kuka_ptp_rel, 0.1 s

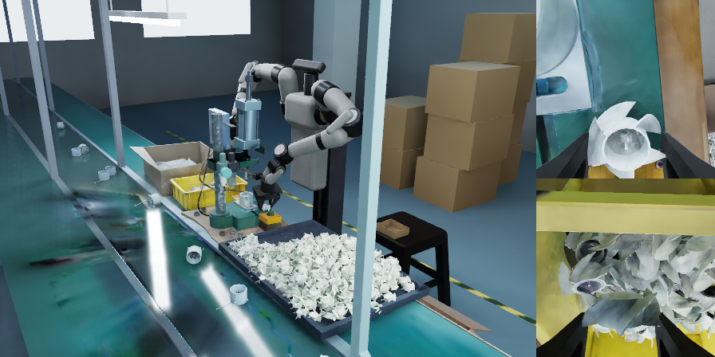R joints -76 86 -108 -123 -79 -14 -30, 273 -286 89, 37 -5 -93, 11 99 -1, 41. L joints -53 67 -80 -127 4 32 -47, 300 117 72, -8 -28 -96, -98 18 3, 42. Camera 1281 1545 823, -54 -77 -34, -82 57 0

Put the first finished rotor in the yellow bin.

R: PTP_REL {A1 0.34, A2 -0.31, A3 0.02, A4 0.27, A5 -0.06, A6 0.33, A7 0.02}
R: GRIP(35.9)
L: GRIP(38.2)
